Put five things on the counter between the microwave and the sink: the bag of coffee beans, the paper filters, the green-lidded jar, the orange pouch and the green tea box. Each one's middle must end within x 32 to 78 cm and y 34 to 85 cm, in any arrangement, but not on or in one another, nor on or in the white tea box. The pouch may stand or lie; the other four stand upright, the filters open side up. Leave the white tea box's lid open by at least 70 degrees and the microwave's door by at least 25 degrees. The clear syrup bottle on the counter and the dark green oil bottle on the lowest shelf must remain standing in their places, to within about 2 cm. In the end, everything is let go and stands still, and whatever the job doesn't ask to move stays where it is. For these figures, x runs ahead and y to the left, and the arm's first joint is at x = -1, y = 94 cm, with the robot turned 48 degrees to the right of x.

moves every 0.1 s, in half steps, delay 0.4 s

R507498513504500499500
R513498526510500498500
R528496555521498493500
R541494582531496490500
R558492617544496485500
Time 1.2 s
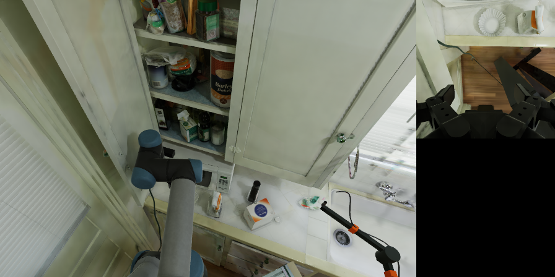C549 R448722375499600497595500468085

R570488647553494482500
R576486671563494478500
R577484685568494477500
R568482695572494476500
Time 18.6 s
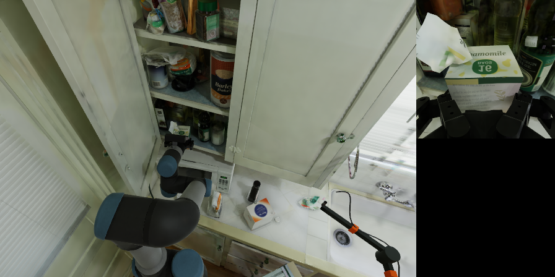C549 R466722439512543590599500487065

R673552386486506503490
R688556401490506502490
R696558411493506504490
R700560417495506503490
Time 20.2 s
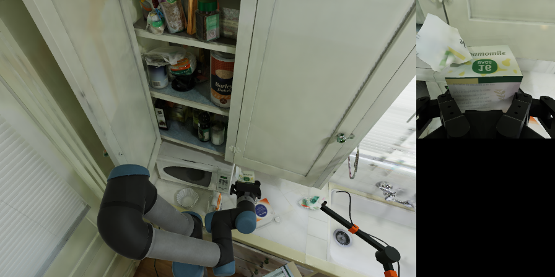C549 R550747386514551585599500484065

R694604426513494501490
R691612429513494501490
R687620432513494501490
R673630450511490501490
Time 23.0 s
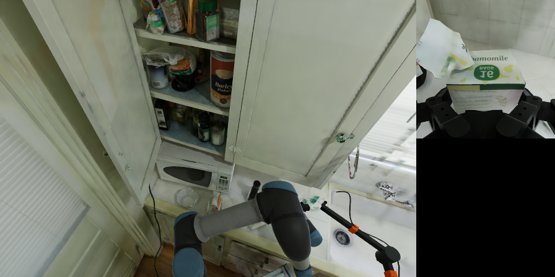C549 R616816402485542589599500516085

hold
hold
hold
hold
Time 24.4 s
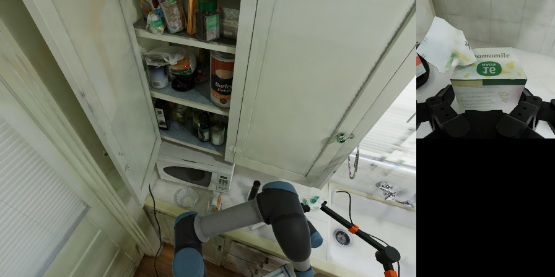C549 R616815400484542589599501517085

R452402390471570501465
R422400410469578501465
R382404439470586505460
R350408459471592507460
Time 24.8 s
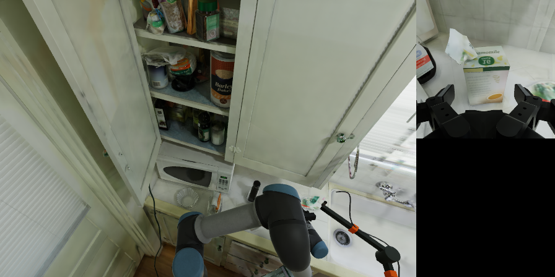C549 R618806383496548588600501504085

R323428476473598509460
R304446490478602510460
R291468497482604511460
R284486501486606510467
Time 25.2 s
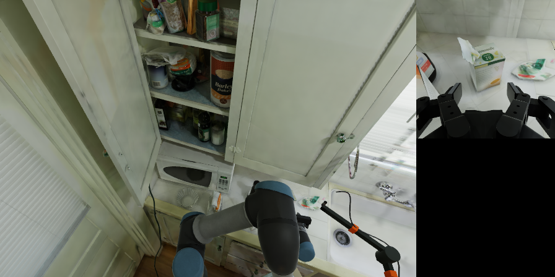C549 R607795373521560577596501472050

R282502503490604509471
R282514503492602508482
R303520502494592508493
R323524501495582505500
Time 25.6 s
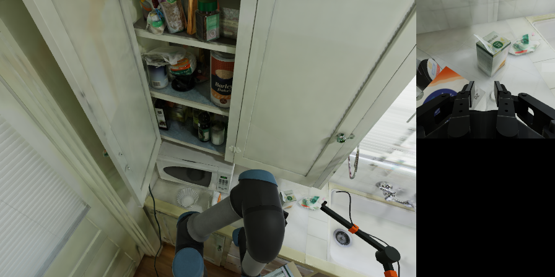C549 R583791373546569555576501436018

R362520500497564503500
R395518500499548502500
R432512499500532500500
R458508498500518500499
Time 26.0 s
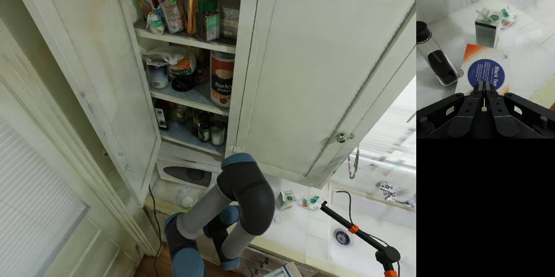C549 R558793374560574530544500410001

R479506499500510500499
R489504499
R496504499
hold
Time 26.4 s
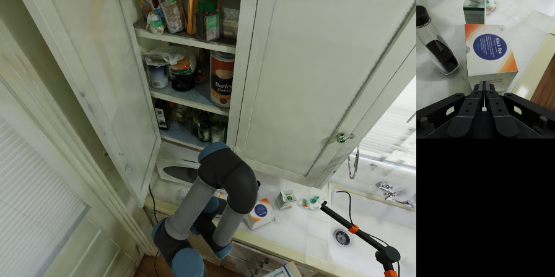C549 R546795374565574518526500404001

hold
hold
hold
hold
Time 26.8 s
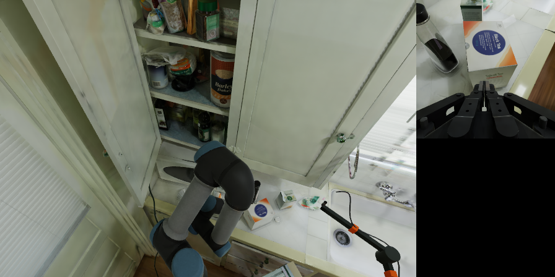C549 R545795374565574516524500403001

hold
R507510504
R514522507500502500499
R521534509
R528544512500504500499
R532542513
R534540514
R534528512
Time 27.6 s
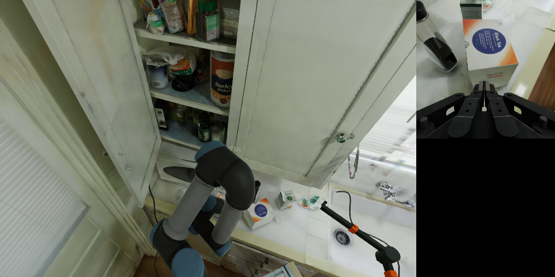C549 R545797374565575516524500403001

R532518511
R527506508
R520496507
R516488504
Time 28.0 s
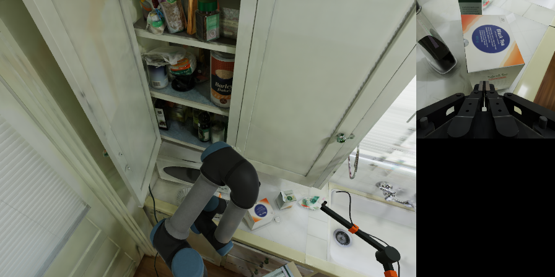C549 R549802376565575515523500403001

R511482503
R511474501
R510468500
R509460496
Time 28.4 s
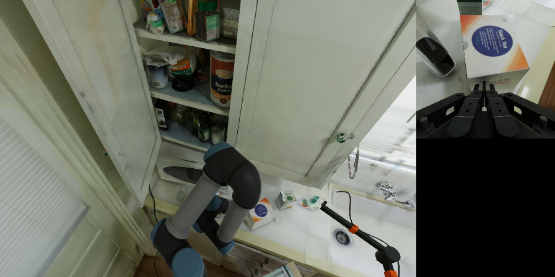C549 R552803377565575515523500403001

R511452493
R511446487
R512440481
R513442476
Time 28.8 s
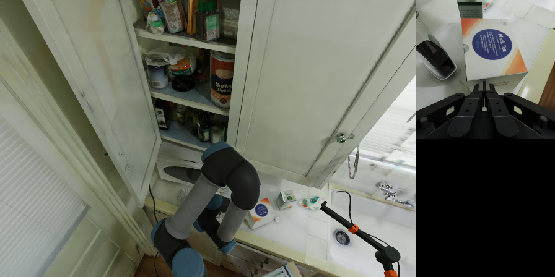C549 R553801377565575515523499403001

R514444472
R511456479
R508470483
R506480490
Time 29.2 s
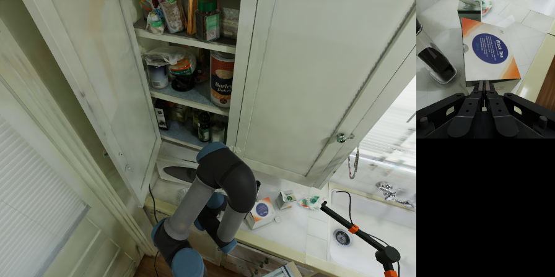C549 R554796376565575515523500403001

R502488493
R501492496
R501494498
R501496498
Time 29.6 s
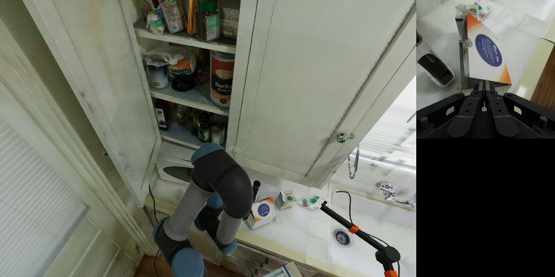C549 R555791374565575515523500403001

hold
hold
hold
hold
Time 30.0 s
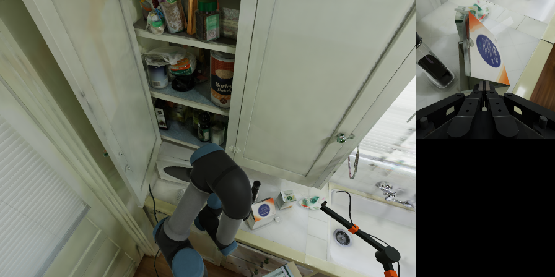C549 R555790373565575515523500403001

hold
R496508509500502500499
R492516518
R488524528
R486532536
R498534533500502500499
R510534531
R519524518
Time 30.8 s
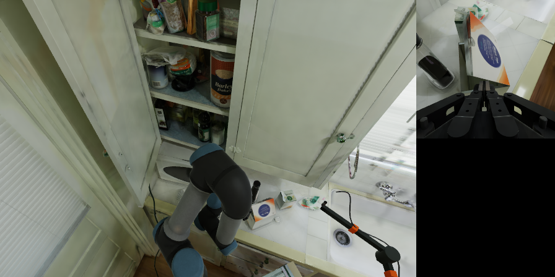C549 R555790374565574515522500402001

R525516510
R527504491
R527494477
R526484465
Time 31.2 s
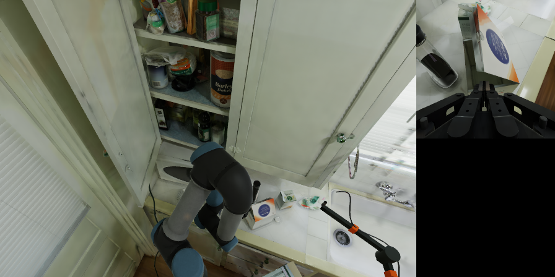C549 R555793377565574514521500402001

R526478454
R524472449
R522470447
R520470450
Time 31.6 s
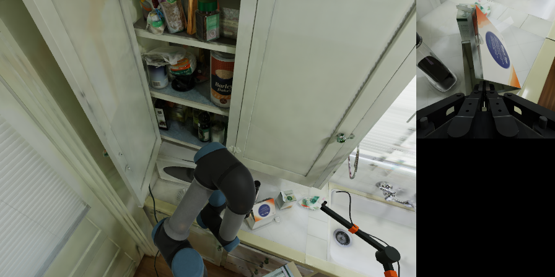C549 R559794377565574514521500402001

R519472452
R511474462
R501474471
R480462485
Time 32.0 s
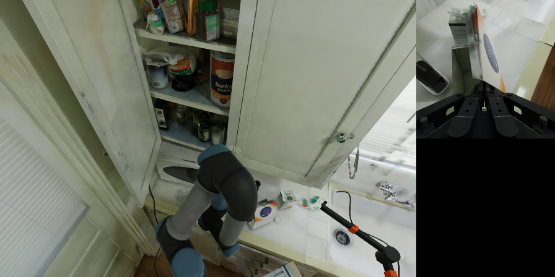C549 R561791370565574514521500402001

R460450496
R451448502
R448448505
R460462504
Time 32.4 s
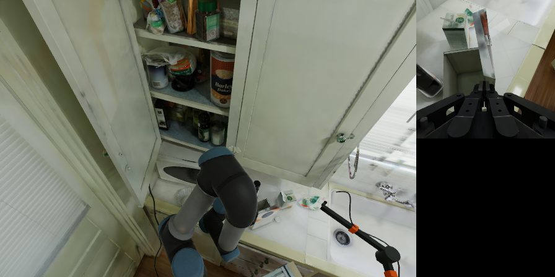C549 R562787366565574514521500402001

R472476503
R484488502
R490496502
R494498501
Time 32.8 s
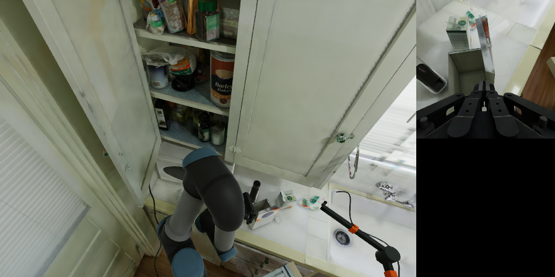C549 R558782366565574514521500402001

R496500501
hold
hold
hold
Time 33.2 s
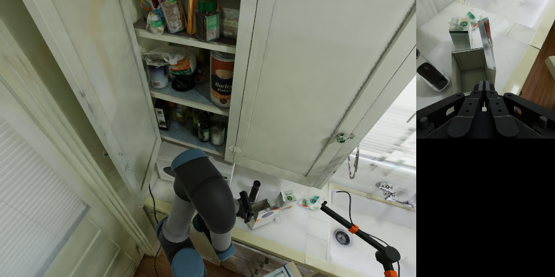C549 R555779366565574514521500402001

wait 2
R497486505
R495472512500496498499
R485436524500492494499
R480404536502486491499
R469364549503480487499
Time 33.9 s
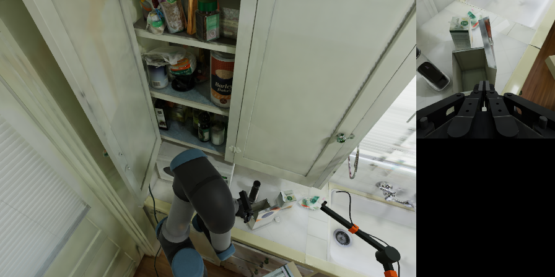C549 R555779366565574514521500402001

R461334559504476484499
R455312567506472482499
R452298570508470482499
R448290571508470482499
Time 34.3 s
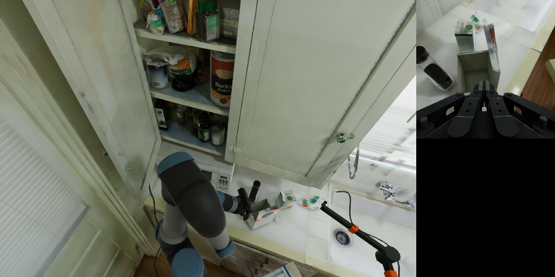C549 R553771369566573517525500403001

R445286569508470482499
R445284568508470483499
R443282568508470483499
R442280566507470486514
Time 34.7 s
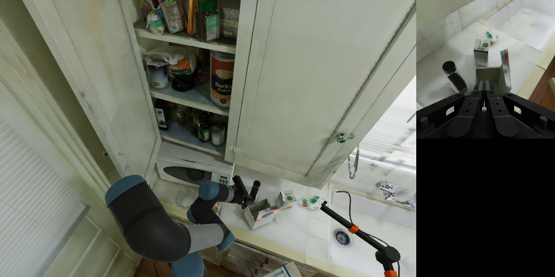C549 R548749378569568526536500407001

R442280564507468488500
R441280562507468488512
R441280560507468488512
R438280559508468490523
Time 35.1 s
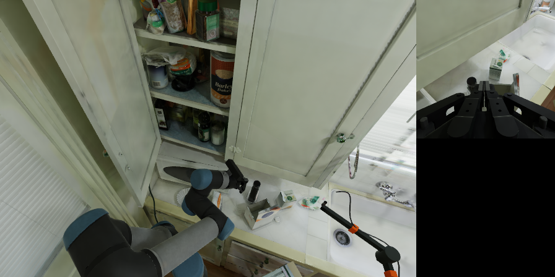C549 R541724386569562537547500412001

R438280559508470490515
R438280559508470490537
R438282557510470489538
R438282557510468489540
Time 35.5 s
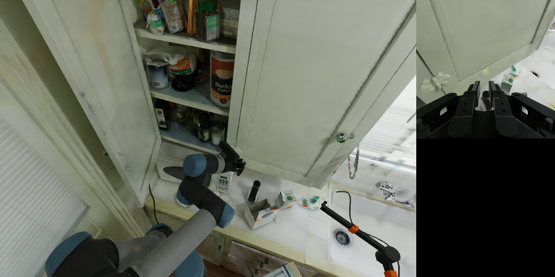C549 R535698394567557547558500419014

R438282557510468491537
R438282557508468492538
R438284557508468492525
R436284557508468492522
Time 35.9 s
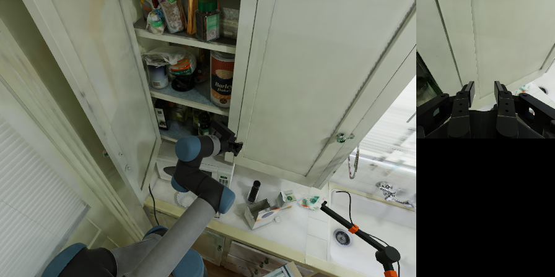C549 R527672401562553557568500426037

R436284557508470492514
R436284557511470493507
R436284557511470493500
R436286557513468493500
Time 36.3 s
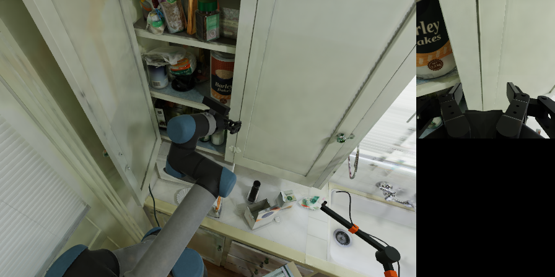C549 R520646407556548567577500436071

R436286555513468493500
R436286555513468493500
R436286555513468493500
R436288555513468493500
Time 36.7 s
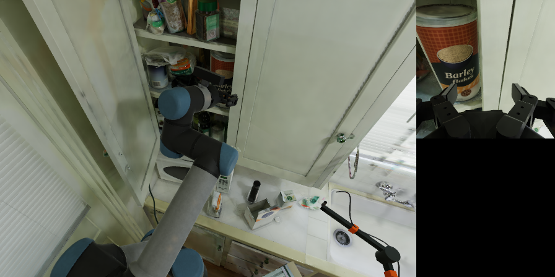C549 R512619414548544576584500446078

R436288555515468494500
R438304551513472495500
R444320547513474495500
R454356538511478495500
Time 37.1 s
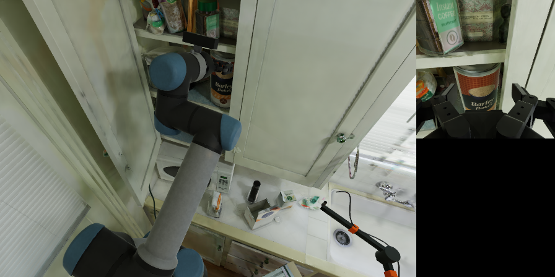C549 R504593420539538584591500458078

R465388532509482496500
R477428522506488499500
R487458516504492499500
R494478510
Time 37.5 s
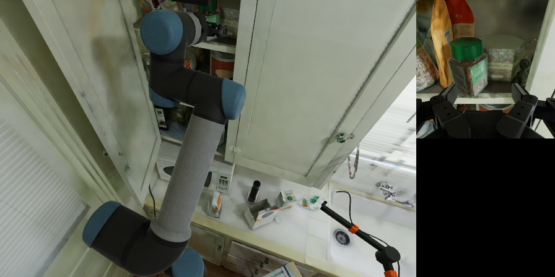C549 R497570426530532590595500468078

R498490507
R500496506
R501498506
R501500506
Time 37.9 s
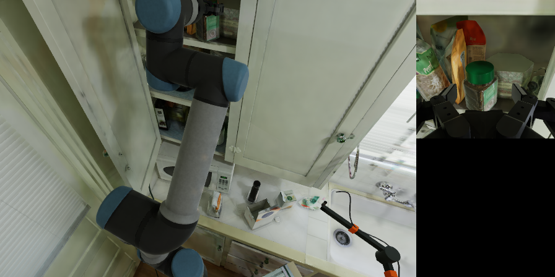C549 R494562428526530592596500473078

hold
hold
hold
hold
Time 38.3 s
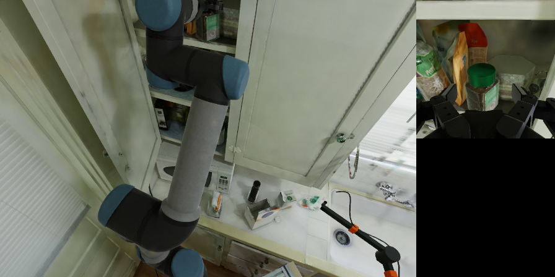C549 R494561429525529592596500474078

hold
hold
R501506512
R505512528
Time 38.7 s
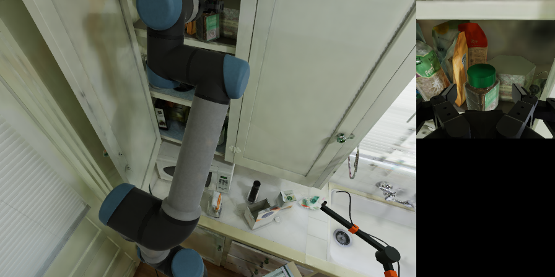C549 R494561429525529592597500474078

R508522549
R513528569
R515530577
R518530580
R520528578
R521526575
R519522567
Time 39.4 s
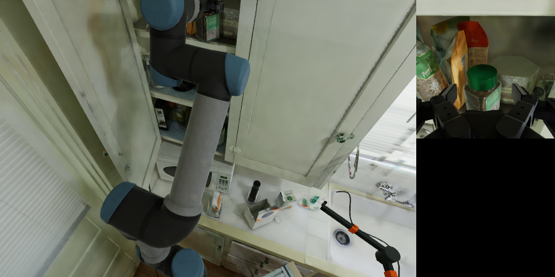C549 R495563435525529592597500474078

R518520562
R512514547500502500460
R508510531500502500460
R504504517500500500460
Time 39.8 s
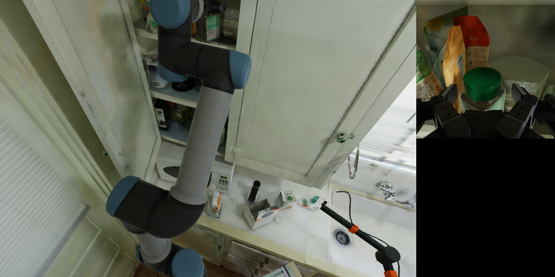C549 R497567444525530592597500474078

R502502508
R501500504500500500460
R502500501500500500460
R502500501500500500460
